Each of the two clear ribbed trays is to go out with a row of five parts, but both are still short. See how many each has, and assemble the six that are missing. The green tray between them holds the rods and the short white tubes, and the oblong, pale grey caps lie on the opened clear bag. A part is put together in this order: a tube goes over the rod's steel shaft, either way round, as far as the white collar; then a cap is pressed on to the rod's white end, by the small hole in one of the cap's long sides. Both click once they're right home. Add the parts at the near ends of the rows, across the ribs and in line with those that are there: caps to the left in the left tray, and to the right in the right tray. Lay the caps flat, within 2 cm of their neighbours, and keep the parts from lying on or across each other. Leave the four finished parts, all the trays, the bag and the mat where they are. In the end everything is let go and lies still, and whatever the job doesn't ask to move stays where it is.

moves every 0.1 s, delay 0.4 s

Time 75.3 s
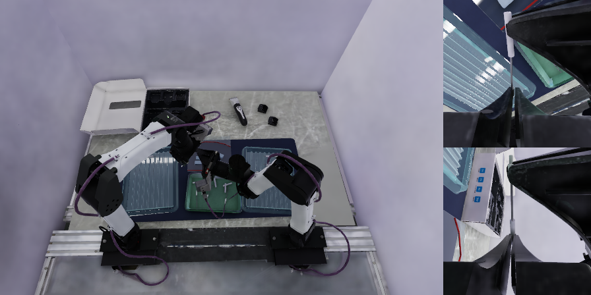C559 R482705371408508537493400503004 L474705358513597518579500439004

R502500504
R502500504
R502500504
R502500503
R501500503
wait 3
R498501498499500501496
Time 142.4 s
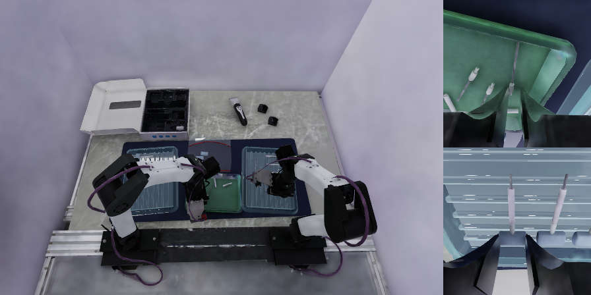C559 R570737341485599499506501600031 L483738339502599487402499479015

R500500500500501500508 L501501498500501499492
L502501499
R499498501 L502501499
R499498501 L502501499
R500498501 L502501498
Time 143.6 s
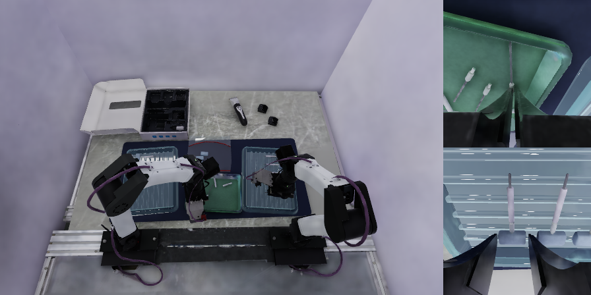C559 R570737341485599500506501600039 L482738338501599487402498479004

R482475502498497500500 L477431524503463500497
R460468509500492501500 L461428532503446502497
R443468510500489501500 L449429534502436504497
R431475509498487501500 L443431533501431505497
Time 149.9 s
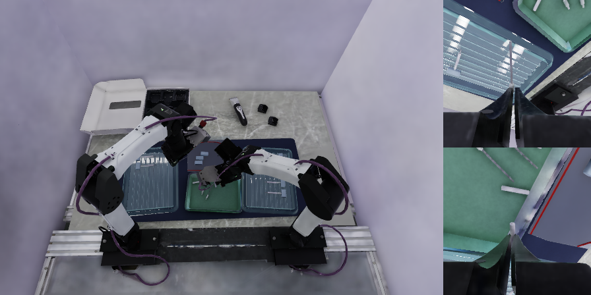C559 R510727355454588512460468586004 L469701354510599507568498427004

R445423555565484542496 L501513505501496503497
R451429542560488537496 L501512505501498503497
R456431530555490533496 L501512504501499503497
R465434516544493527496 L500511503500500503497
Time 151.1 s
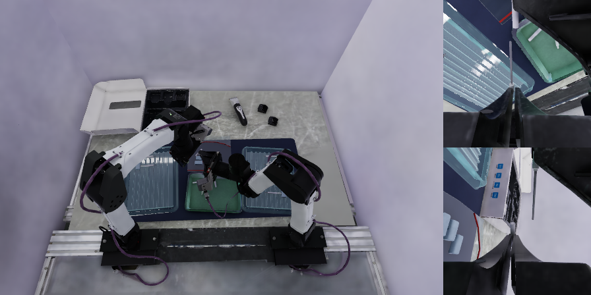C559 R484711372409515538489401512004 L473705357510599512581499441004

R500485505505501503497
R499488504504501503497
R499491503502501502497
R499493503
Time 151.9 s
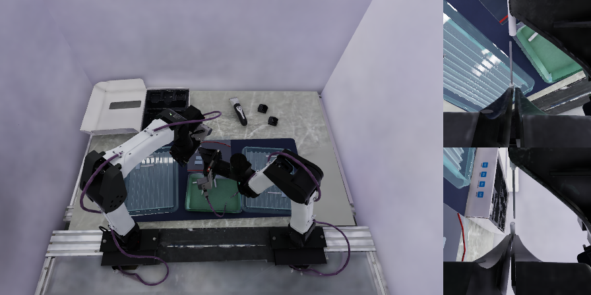C559 R484706373409508540493400506004 L473705357510599512581499441004

hold
hold
hold
hold
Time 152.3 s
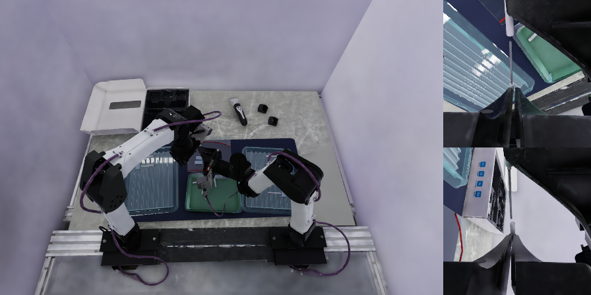C559 R484705373409508540494400505004 L473705357510599512581499441004

R500502499
R500503498
R500503497
R499504497500499500496
R499503497
R500503497
R499503497
R499503497
R499503497
R500503498
R500503498
R500504498
R500505498
R500506498
R501507499
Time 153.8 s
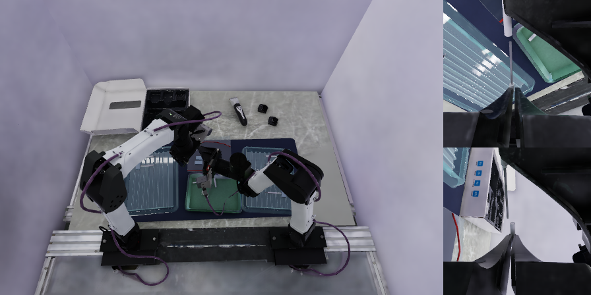C559 R484704374409506540495400504004 L473705357510599512580499441004

R501507499
R501506499
R501504498
R501503498
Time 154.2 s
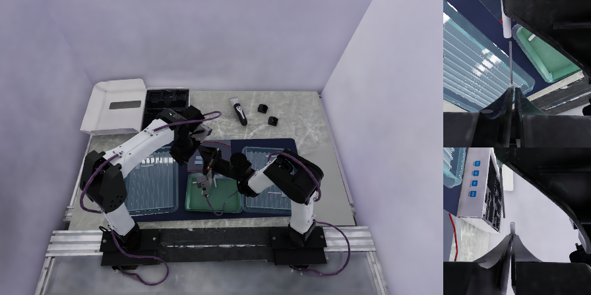C559 R484704374409506540496400504004 L473705357510599512580499441004

R501503499
hold
hold
hold
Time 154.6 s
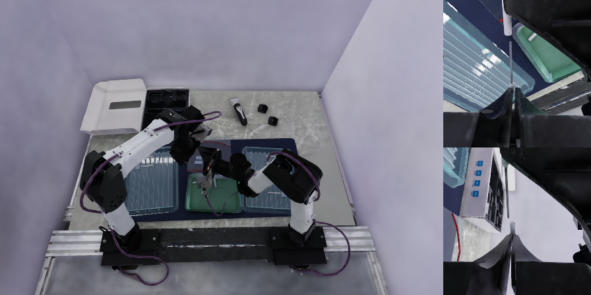C559 R484705374409507540495400504004 L473705357510599512580499441004

R499502499496500501496
R499503499493500503496
R498503498493500503496
R497502497494499502497
R496502495496499501496
R494501492498498501496
R493501491
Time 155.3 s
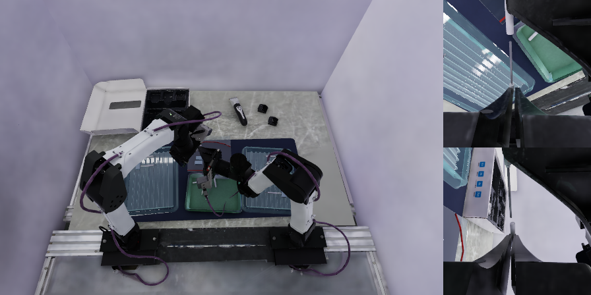C559 R484706373409507540496400508004 L473705357510599512580499441004

R493501491499498500496
R497500497
R501500502499501500496
R503501504
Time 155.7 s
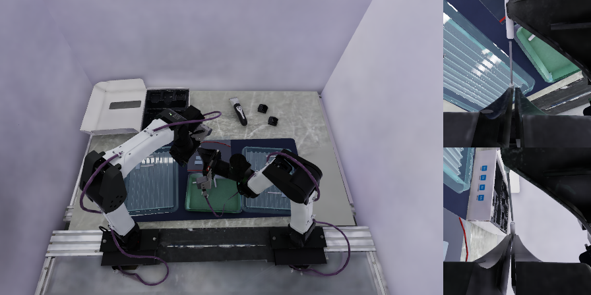C559 R483706372408507538497401510004 L473705357510599512580499441004

R502501503
R501501502
R501501502
R501501502
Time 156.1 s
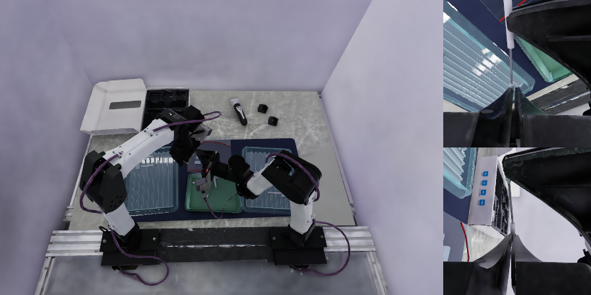C559 R482706371408507537497401510004 L473705357510599512580499441004

R501501502
hold
R499500499500500499496
R498500498502500499496
R497500497 L501500500
R497500497503500498496
R495500494503501498497
R493500491503501498496
R489500486503501498497
R488500484502501498496
R487500482502501498496
R486500480
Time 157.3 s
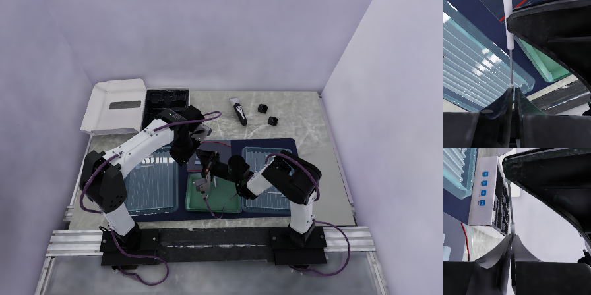C559 R481706369408507537497401510004 L473705357509599512580500441004

R486500480 L502500502
R486500480 L502500502
R488499484 L502499503
R490499487 L502499503
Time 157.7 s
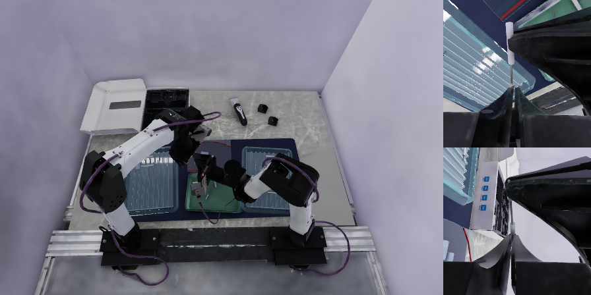C559 R478706365408507539496401509004 L472705357509599511581500441004

R493499491 L502499503
R494499494 L502499503
R498499498502499498497 L502499503
R501499503503500498496 L501499503
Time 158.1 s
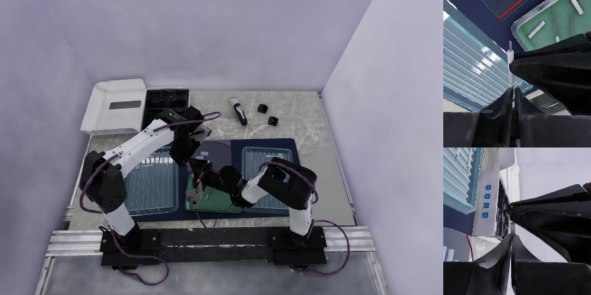C559 R475706361408507540496400509004 L472705356509599511581499441004

R501499502503499498497 L501499503
R500499501503499498497 L501499502
R499499499502499498496 L501499501
R498500498502498498496
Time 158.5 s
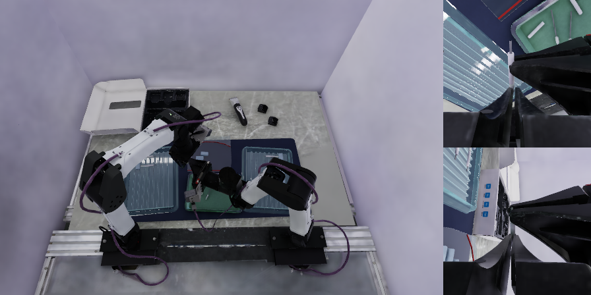C559 R475706361409507541496400509004 L473705356509599511581499441004

R498500497502498498496
R498500497502498498496
R498499498502498498496
R498500498
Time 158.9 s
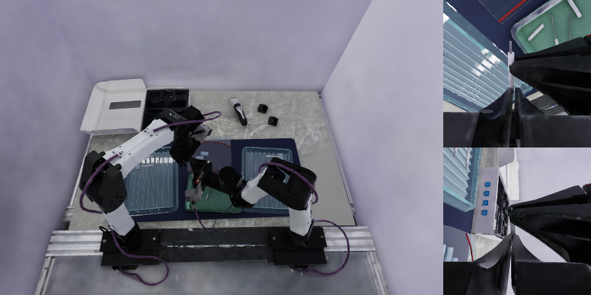C559 R476706362409507541495400508004 L473705357510599512581499441004

R498500498
R498500498
R498499498
R498499498
R498499498
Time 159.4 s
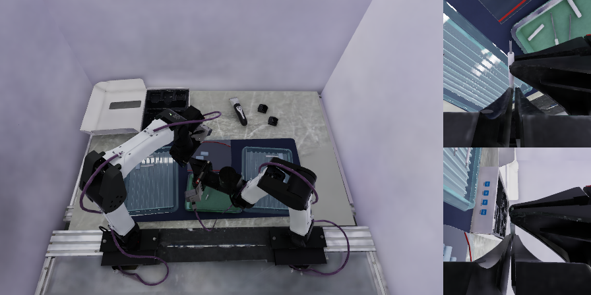C559 R476706362409508541494400506004 L473705357510599512581499441004

hold
hold
hold
hold
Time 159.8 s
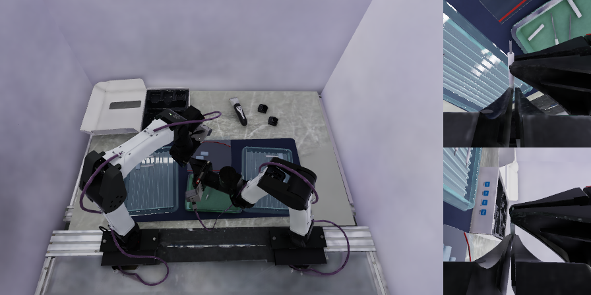C559 R476706362409508541494400506004 L473705357510599512581499441004

R501499503 L499500499500499500514
R503500505 L498500497500499500514
R503500505 L497496497500499500513
R504495507501502502496 L497494495
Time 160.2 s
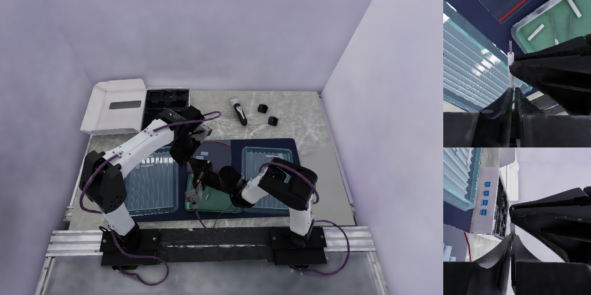C559 R476706361409508540493400506004 L473705357510599512581499441004

R507491512502504504497 L496489494497499502500
R510490517502505504496 L495483493496499502500
R517489525502505504497 L495485493496499502500
R523489532502505504497 L495493492495499503500
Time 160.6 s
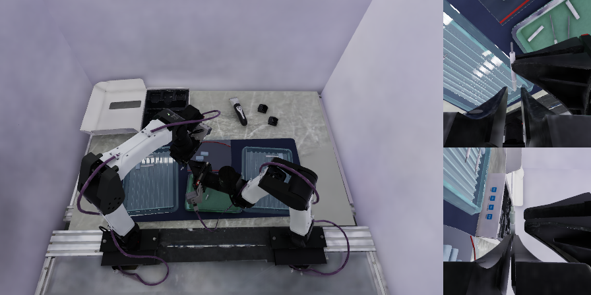C559 R475709360407512536490401508004 L473703357512598515581499441017

R535489541503508504497 L499505498494495504500
R543488545503511504497 L504511508495490503500
R555488550504515504497 L515528527496482503500
R564488552504519504497 L524547541495477503500
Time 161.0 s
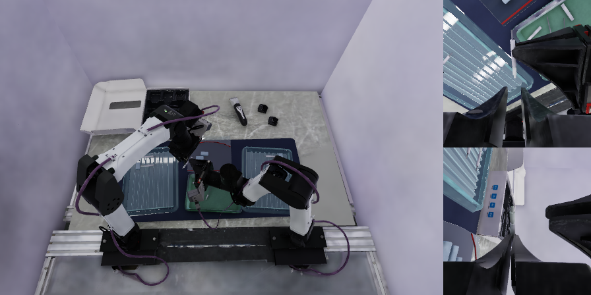C559 R478709364408513537490401509004 L473698358513598517581500441017

R570488555505521504496 L530562553496472502500
R572486556505522504496 L532566560498469501500
R570484554506522504497 L532561561501468500500
R569484552506522503496 L532557560503469499500
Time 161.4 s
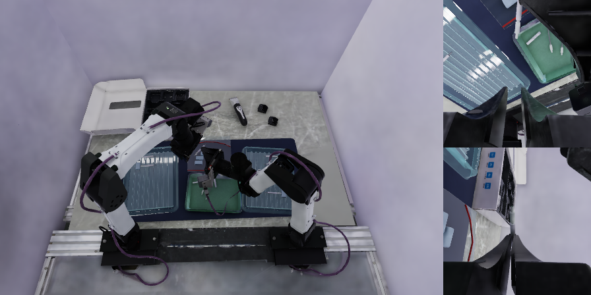C559 R492709379413513547491401512004 L477701363510598517587500450017

R554484542507518503496 L525547548502474499500
R541484534507514503496 L517539535501479500500
R522483522507509503496 L507526519499486501500
R512486515506506502496 L501517509499491501500
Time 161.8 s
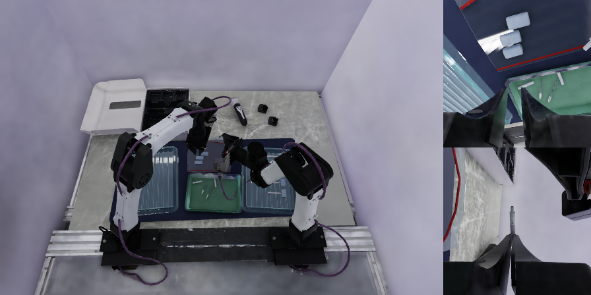C559 R513710396425514565494401514004 L487719381505598518597500475017

R507489510505505502496 L497513502498494502500
R506490509505504502496 L496514500497496502500
R507490509505505502496 L495514500497497503500
R507490509505505502496 L495514499497498503500
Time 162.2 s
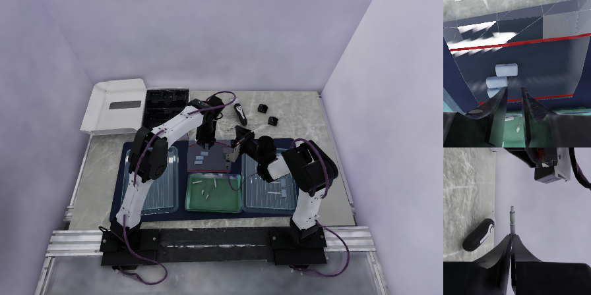C559 R521708403431512571496401513004 L492725390504598522599498490017

R507490509505504502496 L495513499497498503500
R506492507504504501496 L496511499497499502500
R505494505503503501496 L497506499
R503496503502503500496 L499501499
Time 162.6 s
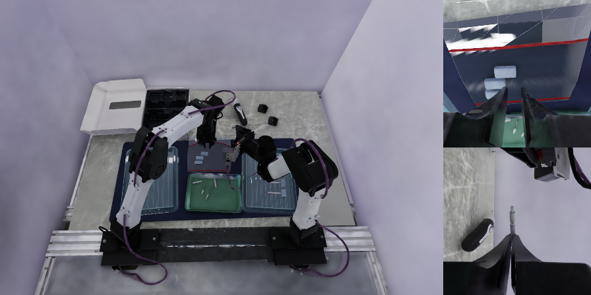C559 R521708403430511571496401512004 L492726390503597522600499493017

R502498501 L500498499
L500498499
L500498498
L499499497
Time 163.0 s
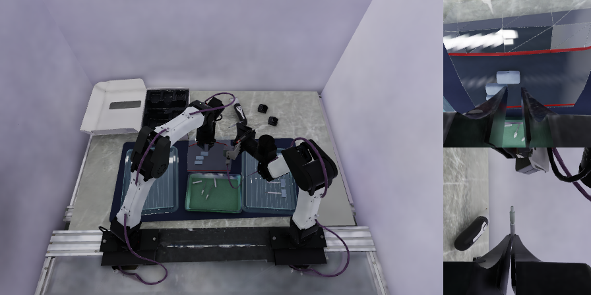C559 R523706405432508573498400509004 L491729390501598520600500494017

R498502499 L500499498
R498501499
R498501499
hold
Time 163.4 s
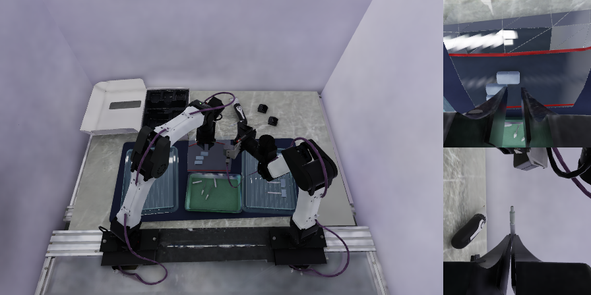C559 R523705405433507574498400508004 L491729390501598520600500494017

hold
hold
L500502499500500500532
L499504499500499500532
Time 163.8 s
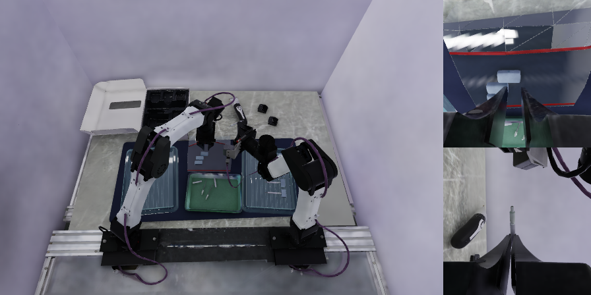C559 R523705405433507574498400508004 L491729390501598519600500494017

L497508498500499500522
L496512498
L495515497500498500500
L495515499
L497513501
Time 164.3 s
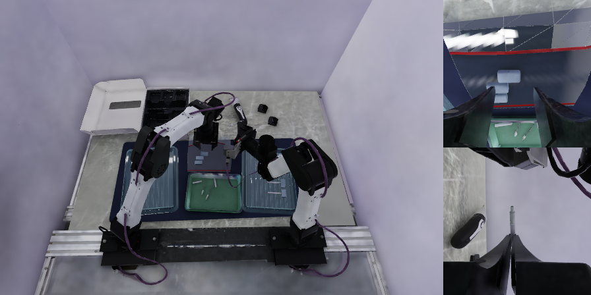C559 R523705405433507574498400508004 L491729390501598519600500494049

L498511502502498499500
L499511503
L498511502
L498511502
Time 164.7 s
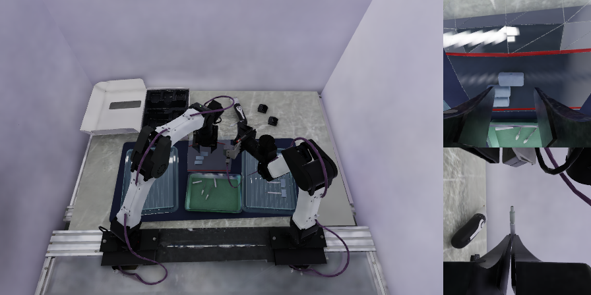C559 R523705405433508574498400508004 L490733389500598518600501494049

L497512501
L498510501
L498509502
L498508501
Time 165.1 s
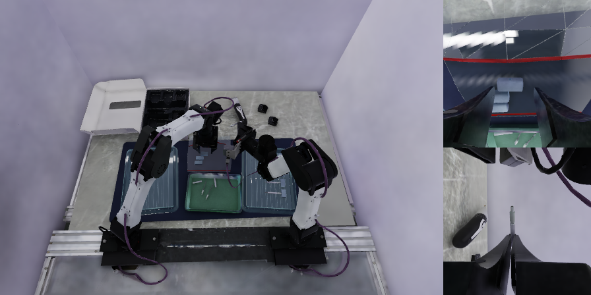C559 R523706405433508574497400509004 L490735389500598519600501495049

L497508501
L497508501
L497509501
L497508501
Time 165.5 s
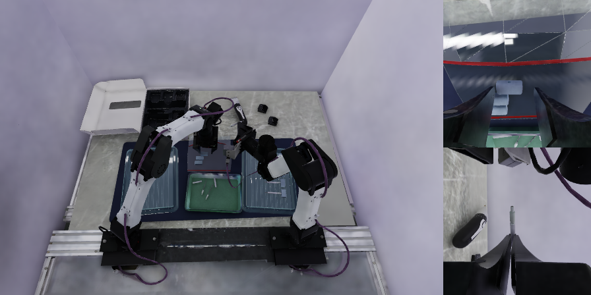C559 R523706405433508574497400509004 L490735390501598520600500495049

L497508500
L497507499
L498506499
L499503500
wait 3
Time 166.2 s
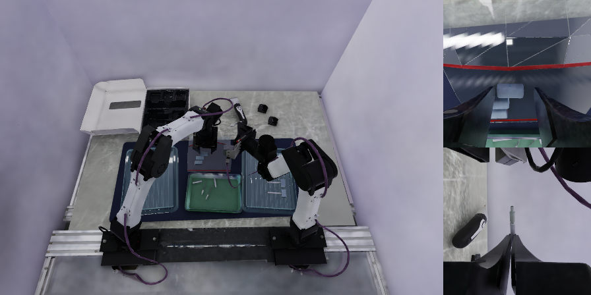C559 R523706405433508574497400509004 L490737390501598520600500496049

hold
L500499500500500500460
L500499500500500500460
L500499500500500500463
L500499500500500500470
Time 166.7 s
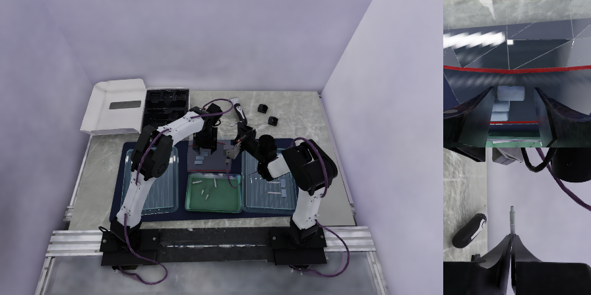C559 R523706405433508574497400509004 L490737390500598520600501496049

L500499500500500499470
L500499499500500500470
hold
hold
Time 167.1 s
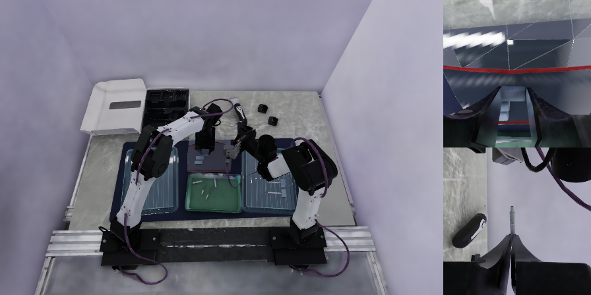C559 R523706405433508574497400509004 L490737390500598520600501496030

L500494499
L500489499
L499475497500502500490
L498461494500505500490
R492500494500497501496 L494446483500514499490
R483500488500494501496 L490432473501523498490
R462500473500488501496 L485423457502534497490
R444500460500482501496 L480423444501542497490
R433500449500478501496 L482437446500542498490
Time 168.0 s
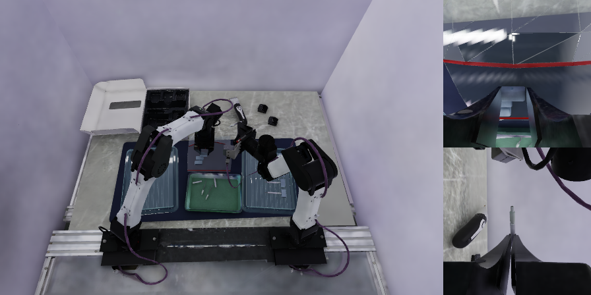C559 R523706405433508574497400509004 L488735388498599517600503494030

R431500445500477501496 L489450452499541499490
R440500449500479501496 L497470469498531500490
R449500454500482501496 L500484479496522500490
R466499467500487501496 L502493486496514500490
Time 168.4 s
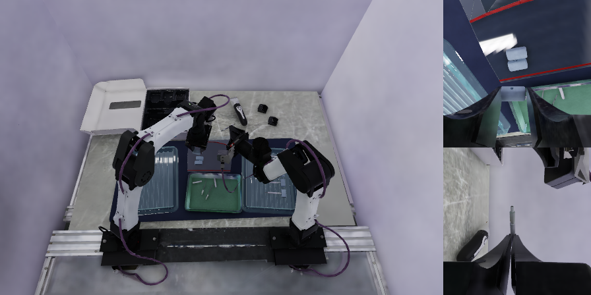C559 R508706396423508564496400508004 L482713377506598520594502466031

R479499478500492501496 L503493490497510499490
R490499489500495501496 L504493493499507498490
R495499495 L505493494499505498490
R498499497 L506493494499505498490
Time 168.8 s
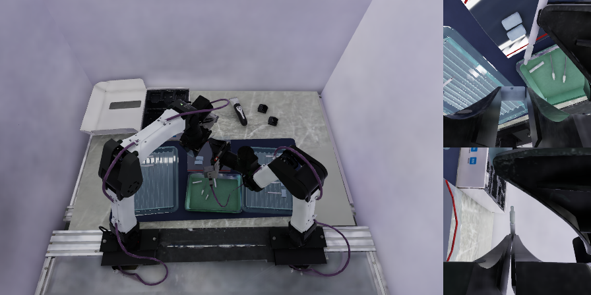C559 R491706381412508547495400508004 L480707371509598518584502446031

R498499498 L506493494499504498490
R498499498 L505493495499504498490
R498499498 L505493497500503498490
R498499498 L503493500
